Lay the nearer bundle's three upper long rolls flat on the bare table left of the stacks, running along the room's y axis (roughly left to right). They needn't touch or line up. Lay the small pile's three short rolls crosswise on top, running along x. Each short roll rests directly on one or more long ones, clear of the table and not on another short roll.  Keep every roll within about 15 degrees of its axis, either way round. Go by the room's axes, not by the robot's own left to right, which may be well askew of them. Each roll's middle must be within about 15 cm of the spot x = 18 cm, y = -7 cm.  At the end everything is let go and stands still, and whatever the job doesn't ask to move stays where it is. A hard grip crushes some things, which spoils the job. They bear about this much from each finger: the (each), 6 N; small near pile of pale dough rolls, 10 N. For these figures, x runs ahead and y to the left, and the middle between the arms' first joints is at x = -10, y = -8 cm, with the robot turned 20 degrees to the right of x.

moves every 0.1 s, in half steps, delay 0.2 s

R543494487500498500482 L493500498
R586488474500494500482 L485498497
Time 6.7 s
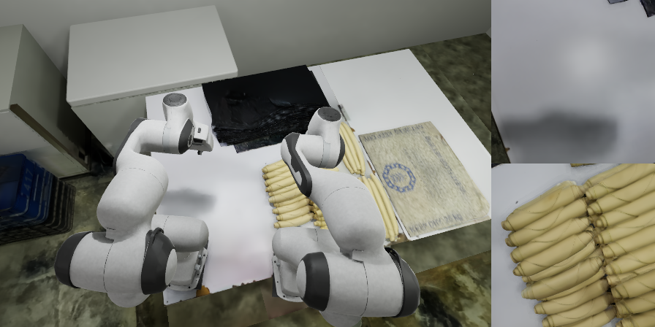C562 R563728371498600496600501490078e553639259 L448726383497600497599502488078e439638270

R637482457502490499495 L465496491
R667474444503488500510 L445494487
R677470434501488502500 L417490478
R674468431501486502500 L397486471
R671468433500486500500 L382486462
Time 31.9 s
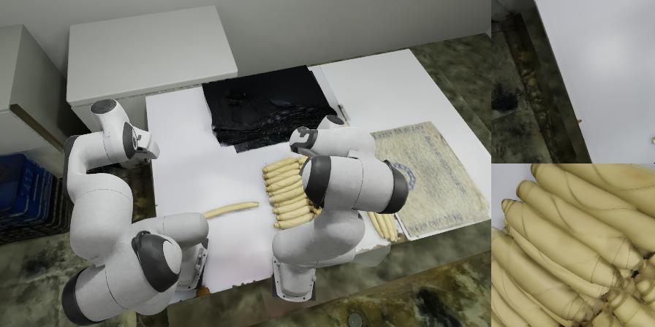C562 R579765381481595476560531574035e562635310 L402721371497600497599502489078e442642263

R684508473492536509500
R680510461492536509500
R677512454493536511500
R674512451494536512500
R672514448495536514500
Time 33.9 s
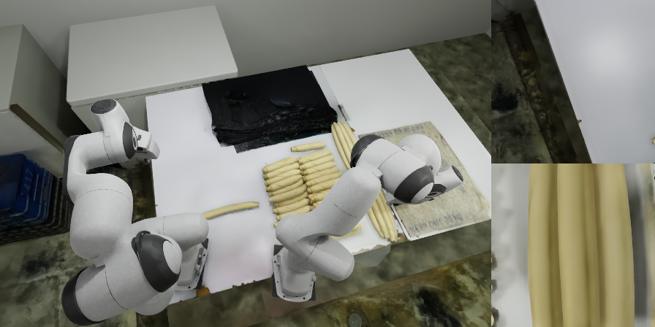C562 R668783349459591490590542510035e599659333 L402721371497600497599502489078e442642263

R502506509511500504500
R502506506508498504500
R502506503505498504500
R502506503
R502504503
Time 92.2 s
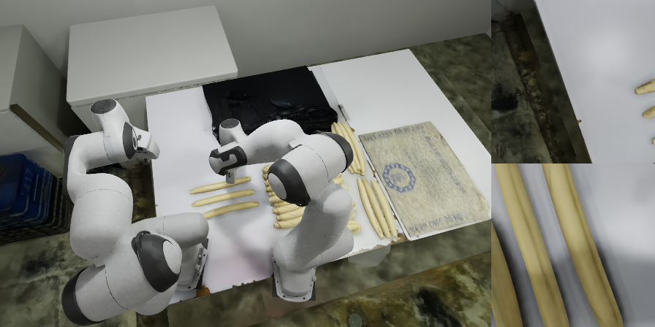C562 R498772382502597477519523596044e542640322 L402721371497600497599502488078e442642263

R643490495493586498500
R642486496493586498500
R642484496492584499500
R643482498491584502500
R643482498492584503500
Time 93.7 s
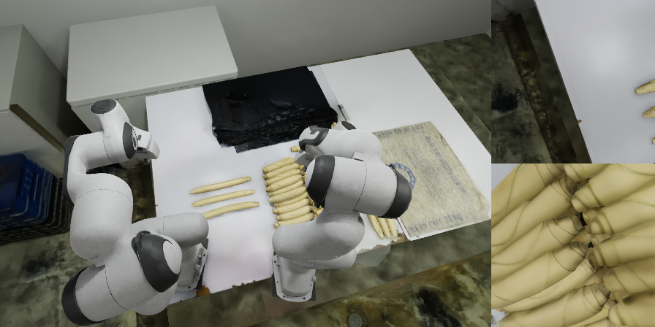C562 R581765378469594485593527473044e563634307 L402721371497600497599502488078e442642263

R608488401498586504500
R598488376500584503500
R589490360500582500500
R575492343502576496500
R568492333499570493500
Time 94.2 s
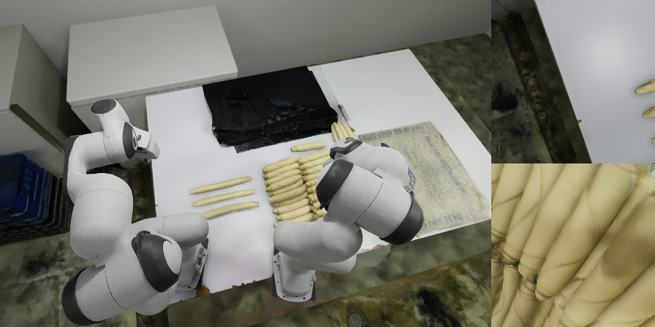C562 R602764359462592499565526429044e565633296 L402721371497600497599502488078e442642263

R560496329500568490500
R557498329500568490500
R543528353500562490500
R529558374498554491500
R507580421498536494500
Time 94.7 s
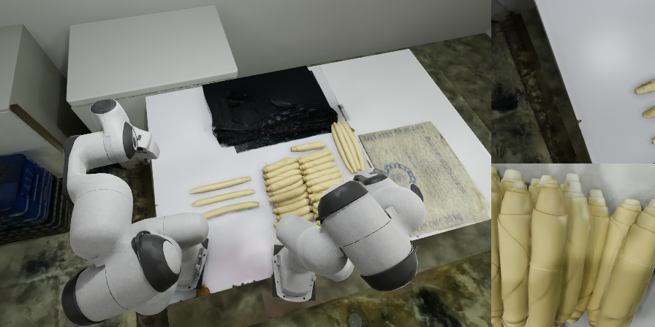C562 R615765328466593512529523407044e561633282 L402721371497600497599502488078e442642263

R494592456496522495500
R492588483495510496500
R498580494493502498500
R505558494492498496500
R513538490494496495500
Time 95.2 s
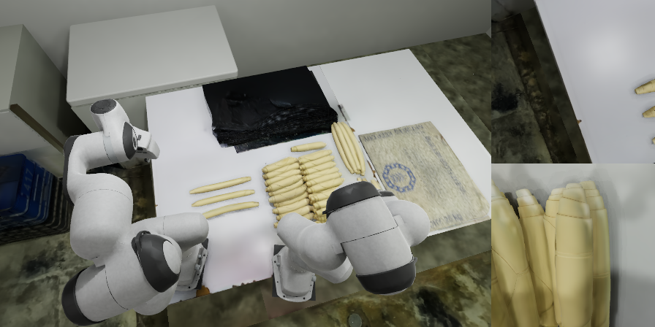C562 R612776320470593520512524404044e564633283 L402721371497600497599502488078e442642263

R521522488496498495500
R524510492
R525508493
R522508493
R519508492
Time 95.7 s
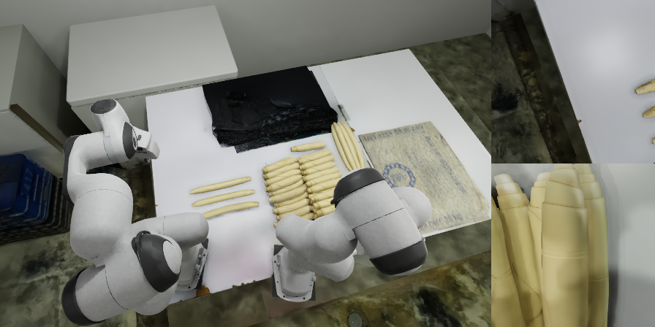C562 R611780319470594517513522403044e569633290 L402721371497600497599502488078e442642263

R514508492
R508508494
R503506498
hold
hold
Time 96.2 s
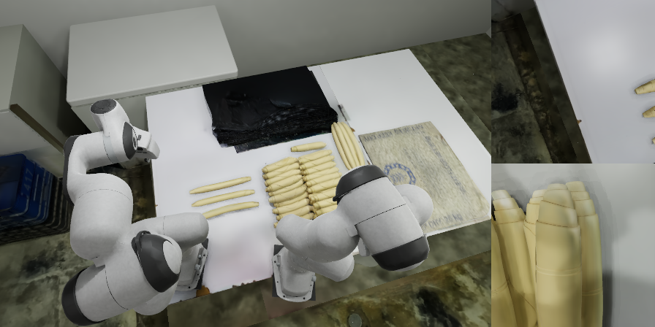C562 R614781318471594517514521403044e571634292 L402721371497600497599502488078e442642263

R496496505
R496496505
R496496505
R496496505
R498496504
R498496504
R497496502
R494504512
R490512520
R487524523
R488534517497496500500
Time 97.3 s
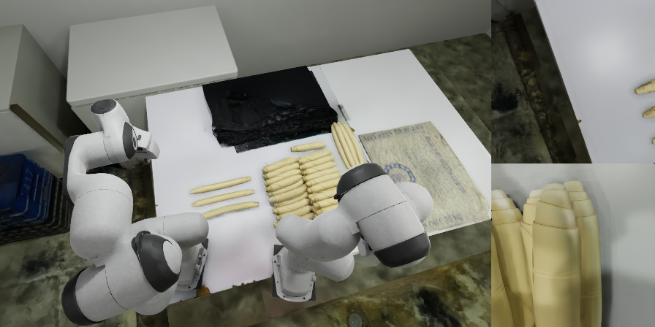C562 R614782321472594518513523403044e572634295 L402721371497600497599502488078e442642263

R488542504494494499500
R491546495493494501500
R495544491493494501500
R501540492493496501500
R504538495494496502500
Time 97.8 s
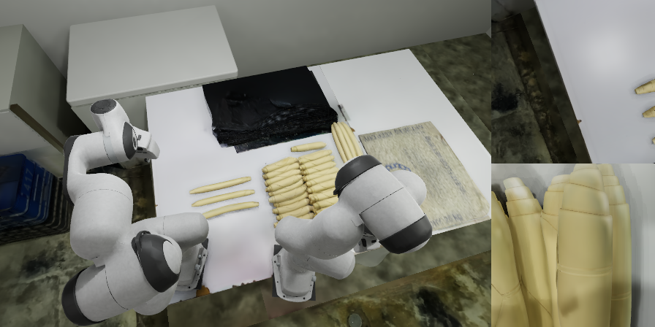C562 R610786323472594519514524404044e574635301 L402721371497600497599502488078e442642263

R505536496494496502500
R503534498494496502500
R502532496496496501500
R504526495
R505520494
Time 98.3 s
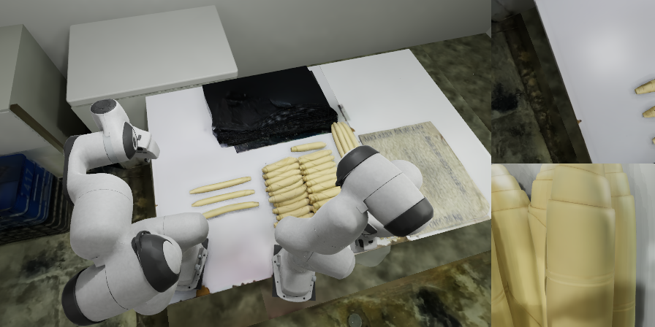C562 R610790324472594518514523404044e578637308 L402721371497600497599502488078e442642263

R505514494
R506510495
R506510495497498500495
R506510495496498501495
R504508495
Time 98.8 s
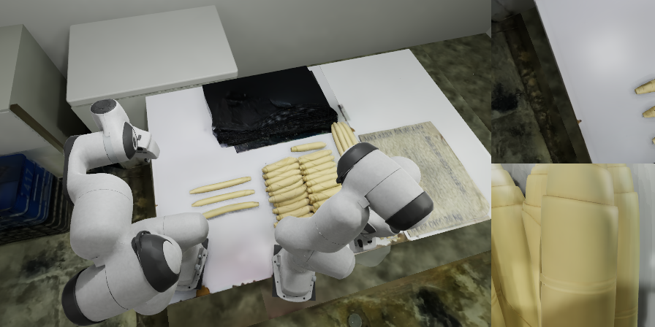C562 R610791323472594517515522404039e579638312 L402721371497600497599502488078e442642263

R502506496
R500504497
hold
hold
hold
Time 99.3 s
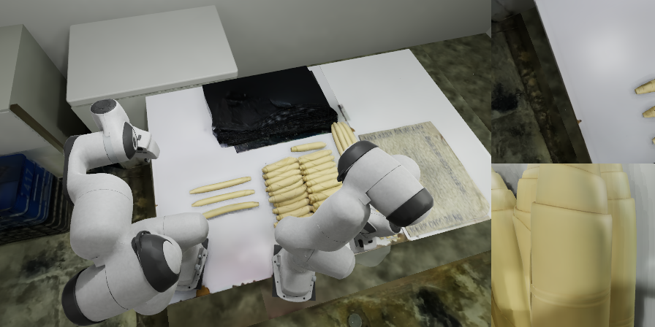C562 R610792323471595516515521403039e580639313 L402721371497600497599502488078e442642263

hold
hold
hold
R499498498500502500495
R499498498500502500495
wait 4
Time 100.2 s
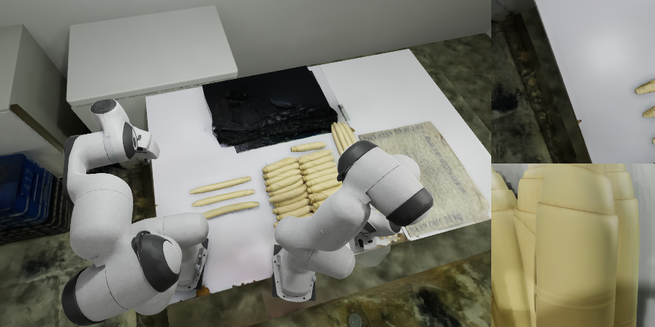C562 R610792323471594516515521403034e580639313 L402721371497600497599502488078e442642263

hold
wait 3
R499488498
R499480498
R497466500
R495456504
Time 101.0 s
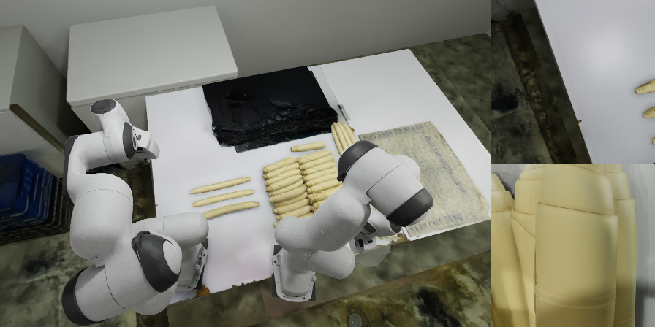C562 R611792322471595514515519403034e579638311 L402721371497600497599502488078e442642263

R494442515509500498500
R492434522510500497500
R488420527512500499500
R485410529514502499500
R473400544514504499500
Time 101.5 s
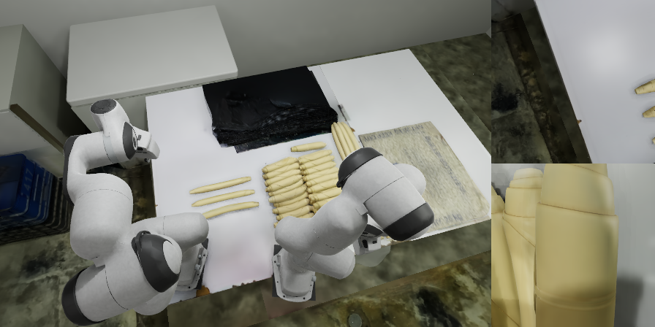C562 R612787320471595510516515402034e575636302 L402721371497600497599502488078e442642263

R464394558516504498500
R466416551513502497500
R474440538513500497500
R485466519509500498500
R492482506
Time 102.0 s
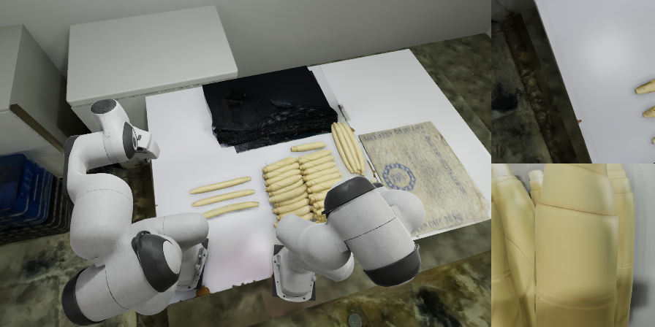C562 R608773327471595514515519403034e563633284 L402721371497600497599502488078e442642263

R497488502
R498488504
R499488506
R501488507
R501490507
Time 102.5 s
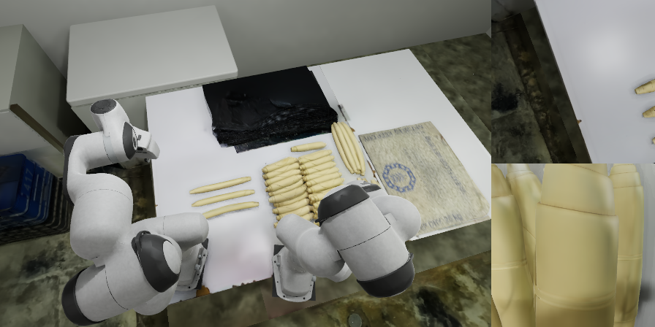C562 R607772327471594515514520403034e559633280 L402721371497600497599502488078e442642263

R501492504
R500496503
hold
hold
hold
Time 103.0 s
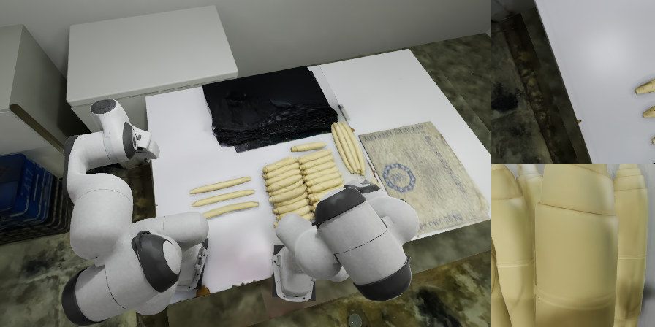C562 R607770328471594517515522403034e558633278 L402721371497600497599502488078e442642263

R499504498
R499504498
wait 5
R490502533499484498500
R479500567499468498500
R458500616500446500500
R446500653500430500500
